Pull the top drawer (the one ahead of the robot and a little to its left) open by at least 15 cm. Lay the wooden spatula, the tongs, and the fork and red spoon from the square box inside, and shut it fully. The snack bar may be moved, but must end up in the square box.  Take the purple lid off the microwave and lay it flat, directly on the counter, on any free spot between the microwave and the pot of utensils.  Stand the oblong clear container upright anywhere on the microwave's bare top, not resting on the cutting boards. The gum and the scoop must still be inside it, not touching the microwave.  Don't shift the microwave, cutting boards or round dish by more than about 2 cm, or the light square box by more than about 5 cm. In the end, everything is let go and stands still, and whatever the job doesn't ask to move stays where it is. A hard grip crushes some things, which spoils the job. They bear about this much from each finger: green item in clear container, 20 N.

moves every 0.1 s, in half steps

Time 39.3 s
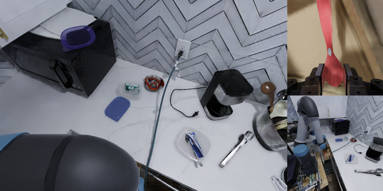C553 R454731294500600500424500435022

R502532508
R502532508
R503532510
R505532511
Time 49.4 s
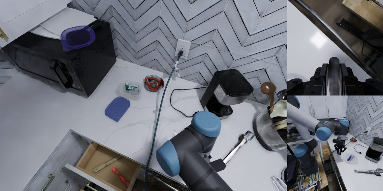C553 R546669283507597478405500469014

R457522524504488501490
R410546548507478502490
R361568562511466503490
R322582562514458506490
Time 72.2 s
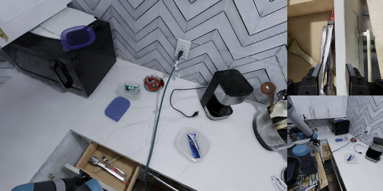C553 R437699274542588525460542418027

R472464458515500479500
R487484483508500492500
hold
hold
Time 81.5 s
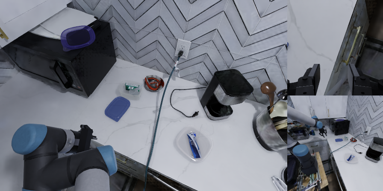C553 R446662309526593525493528404034

R501464512493494504500
hold
hold
hold
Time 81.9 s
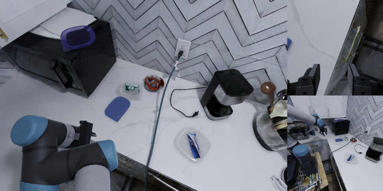C553 R446659310525594524494527404034

hold
R499498504
R495490518500498500500
R488476539499496502500
R482462561497494505500
R475448582497492505500
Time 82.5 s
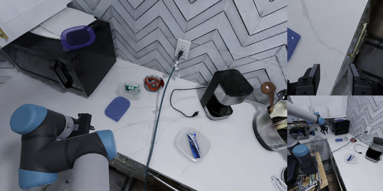C553 R444654318522594524496526403034

R471440597497488505500
R467432613498486507500
R466428624498486507500
R464422632498486509500
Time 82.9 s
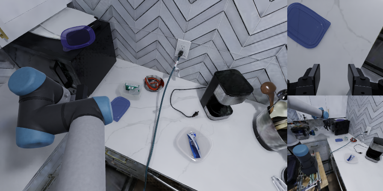C553 R437642338516595525503525403034

R464422639498484509500
R465422643498482509500
R468424644498480509500
R471426641498480509500
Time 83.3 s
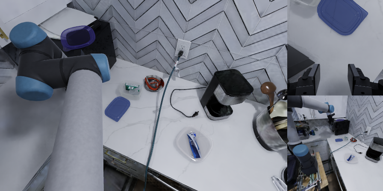C553 R431627364508596526513524404034

R474430638500480508500
R476436631500482508500
R481444624502482508500
R484450614500482508500
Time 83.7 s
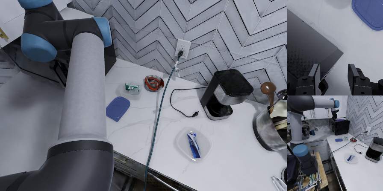C553 R427615387500596527523526406034

R487458603502482508500
R490464592502484508500
R494470581502486508500
R497476569502488506500
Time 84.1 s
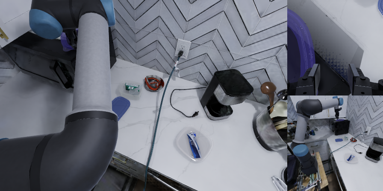C553 R425608403492596528531529409034

R497482557501488504500
R498490544503490503500
R498492532501492502500
R501498518
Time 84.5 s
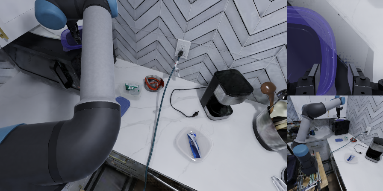C553 R424605411489595529536531412034

R501500510
R501504504
R501504504
R502504501
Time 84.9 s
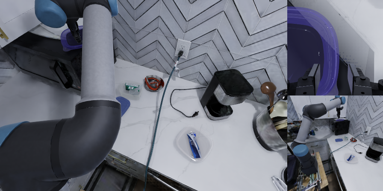C553 R424605412489595528536530412034

R502504501
hold
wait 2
R497512503501502502500
R491524505
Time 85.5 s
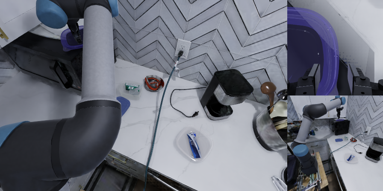C553 R424607412489595528535530412034

R489530505
R487526504502502499500
R487528504
R485530504502504499500
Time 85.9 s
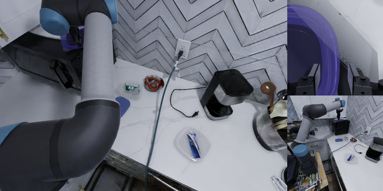C553 R422613413489595529534531411034

R487526504
R484526502500504500500
R488522501
R490518501
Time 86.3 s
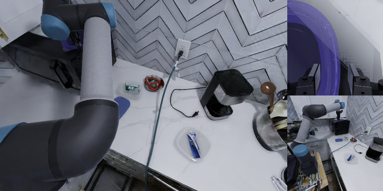C553 R421617414489595529532531411034

R494510502
R494508502
R496506499500500500466
R496504499500500500466
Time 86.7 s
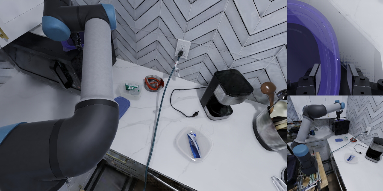C553 R421618414489595529532531410025

R495502497500500500467
R496498499500498500483
R498500499500500500484
R498498499502500499485
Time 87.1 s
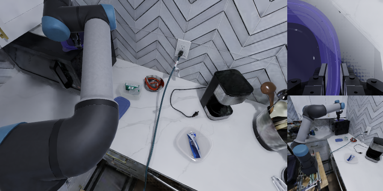C553 R420618414489595529532531411016

R499500498500500500485
hold
hold
hold
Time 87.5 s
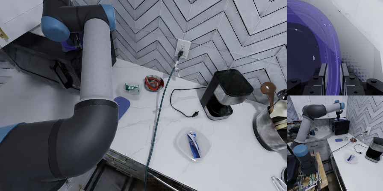C553 R420618414489595529533531411015

hold
R509462487500504500490
R519424472500506500490
R534406445500514500490
R546416427500516500490
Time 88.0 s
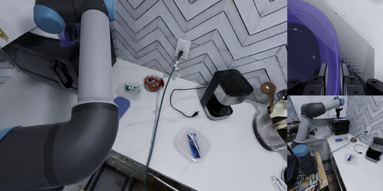C553 R424607408491595529528531409015

R553424415498520501490
R555424416498518501490
R555426416498520501490
R555428414498520499490
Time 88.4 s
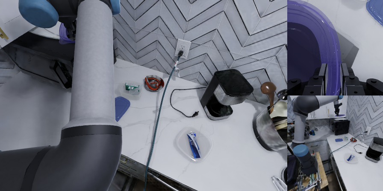C553 R433593392494596529517530406015

R534454445498514499490
R516478477
hold
hold
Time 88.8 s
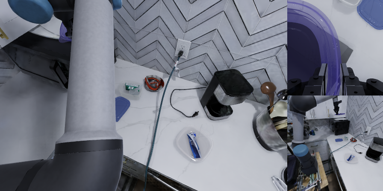C553 R436589387496596528513529405015

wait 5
R502504501
R509516502
R519532501500504500490
R529550500500506500490
R539564497500510500490
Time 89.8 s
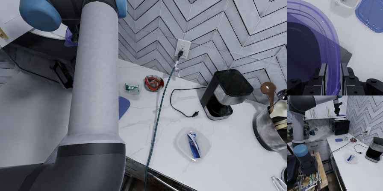C553 R440596388496596528510528405015

R548580493498512501490
R556594484498514501490
R562606476498514501490
R565616465500516500490
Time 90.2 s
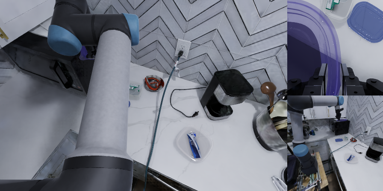C553 R450614385499596527502527404015

R568624454500516500490
R568632439500518500490
R569636427498518501490
R565638413498520499490
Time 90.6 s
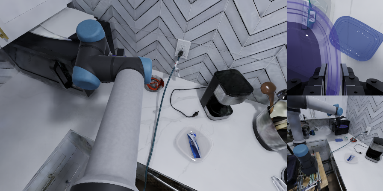C553 R462639374501597526491526404015

R562636402498518499490
R555634391498518499490
R548628383498518501490
R540622377500518500490
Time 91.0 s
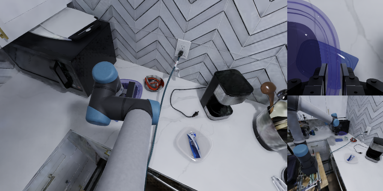C553 R472663354505597524480524405015

R533612374500518500490
R526600377500516500490
R519588383498514501490
R513574390500512500490
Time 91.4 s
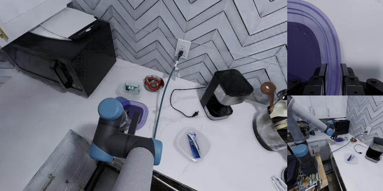C553 R477681332507597523471524407015

R510562404500510500490
R506548419500510500490
R504534441500506500490
R500520463
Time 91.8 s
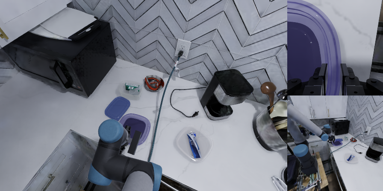C553 R478690319508597522466523409015

R500508484
R499502496
hold
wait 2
R500510500
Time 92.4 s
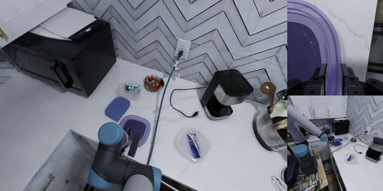C553 R478691318508597522466524409015

R500524500
R499534498
R498534499
R497534497
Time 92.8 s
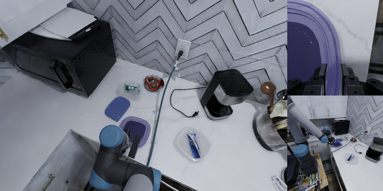C553 R478696318508597523466524409015

R498536499
R497532497
R498522499
R497516497
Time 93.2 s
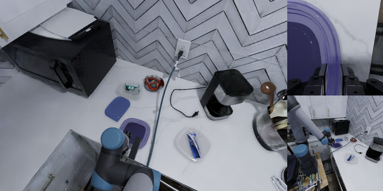C553 R478700318508597523466524409015

R497510497
R497508497
R497504497498500501514
R498504499498500501513
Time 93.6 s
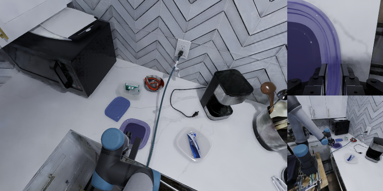C553 R478702318508597522466524409019

R498502499498500501513
R498500499500500500505
hold
hold
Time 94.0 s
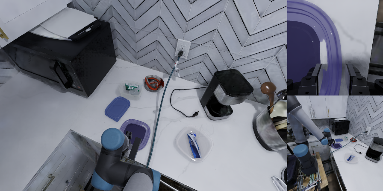C553 R478702317508597522466523409028

hold
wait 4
R499462502
R495422504501500504500
R494404537503496510500
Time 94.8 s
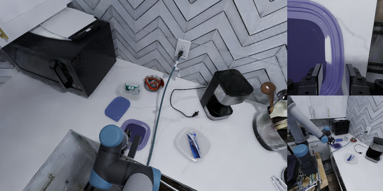C553 R477694318507597522466523409028

R496420568505494517500
R500456558503496512500
R503482524504500505500
hold
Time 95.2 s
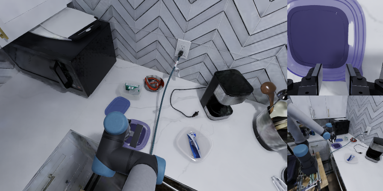C553 R477686326500597524466523409028

hold
hold
hold
R500498515501500502500
R499490556502498508500
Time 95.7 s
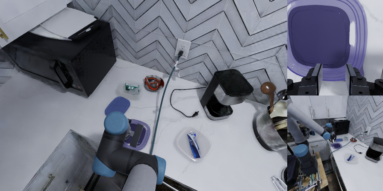C553 R477685328500597525466523409028

R498480611504494513500
R497476661505492519500
R497478690508490523500
R494482703509490526500
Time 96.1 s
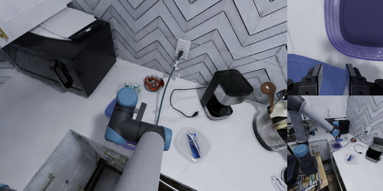C553 R476681356487595528468523408028

R495490697509490525500
R497496675508492523500
R499504637507494517500
R498504588504496513500
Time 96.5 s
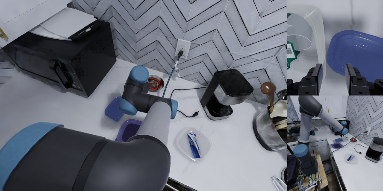C553 R475680386473591532469524408028

R499506540502498506500
R501504510
hold
hold
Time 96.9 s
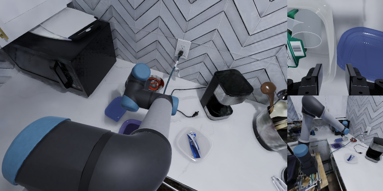C553 R475680389471590533470524408028

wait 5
R497512503
R491522507
R488530510
R488530510
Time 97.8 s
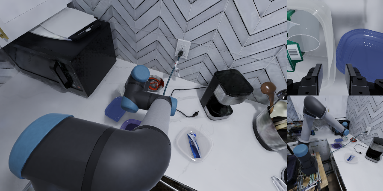C553 R474684390471590532469523408028

R490524509
R488524510
R486524510
R486528510
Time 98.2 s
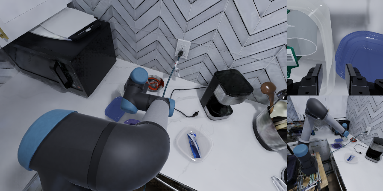C553 R473689392471590532469523408028

R486528510498500499500
R488522510
R490516507
R491510505
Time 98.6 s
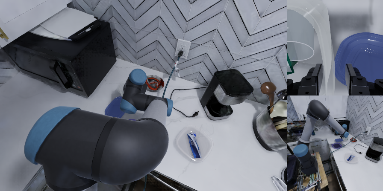C553 R472693393472591531469522407028

R493506504
R495504504
R496500501502498499472
R496500501502498499472
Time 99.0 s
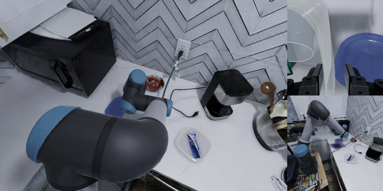C553 R471694393472591531470523407019

R496498501500500500473
R496498501500500500489
R496498501500500500494
R498500501500498500494
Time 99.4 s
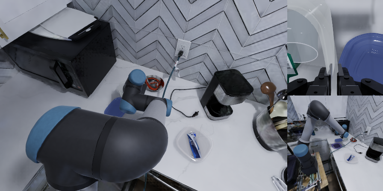C553 R471694393472591531470523407006

R498500501500500500494
hold
hold
hold
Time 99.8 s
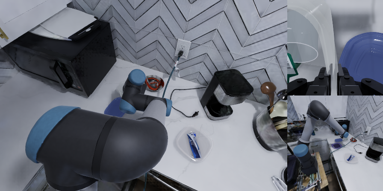C553 R471694393472591532470523407006

hold
R496452499
R493406498
R478370496500502500494
R465372495502504499494
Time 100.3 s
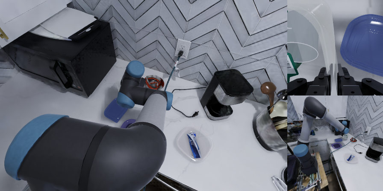C553 R468679393472591531469522407005

R453372495502506499494
R453372495502506499494
R453370495500506500494
R453370495502506499495
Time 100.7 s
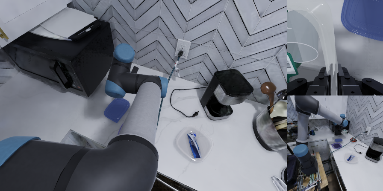C553 R460657391473591532466522409005

R453370495502506499495
R453372495502506499495
R455372494502506499495
R452370493502506499495
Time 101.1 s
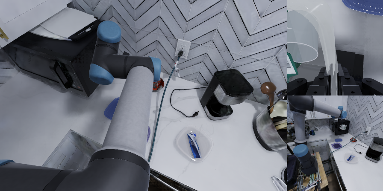C553 R451635390474591533463522410005

R450370493
R447372496502506501495
R439380505
R430384509
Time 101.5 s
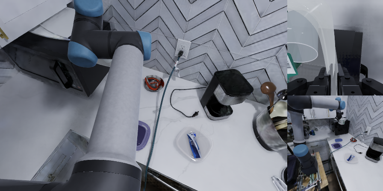C553 R441613390475590534460523411005

R422390518
R419396521
R446436515
R477472506
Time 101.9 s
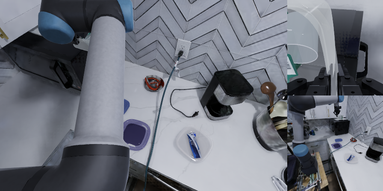C553 R429598393475590535460523411005

hold
hold
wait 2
R482500511
R433506533
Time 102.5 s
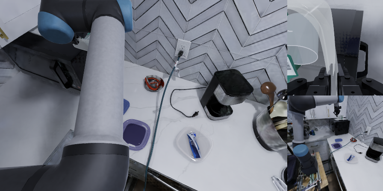C553 R427598394475590535460523411005

R369516558
R323526566
R322532554
R367528531
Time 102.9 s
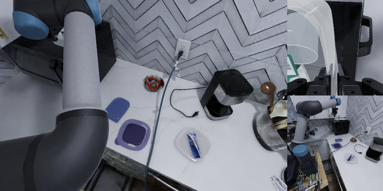C553 R399602404475590535460523412005

R435516512
R482506503
hold
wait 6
R499512498
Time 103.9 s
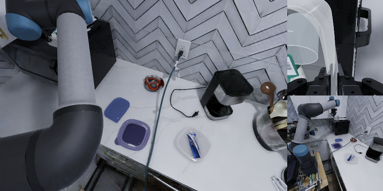C553 R393604405475590535460523411005

R499524498
R499532498
R499528498
R499520498
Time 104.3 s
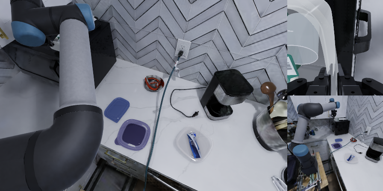C553 R393610406475590535460523411005

R499510498
R499502498
hold
R501496496502500499523
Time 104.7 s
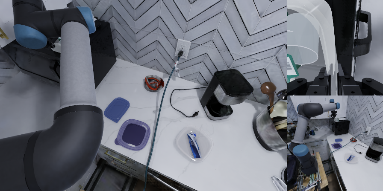C553 R393611406475590535460523411005

R501494496502500499523
R499494496502500499523
R499494498500500500511
R499494498
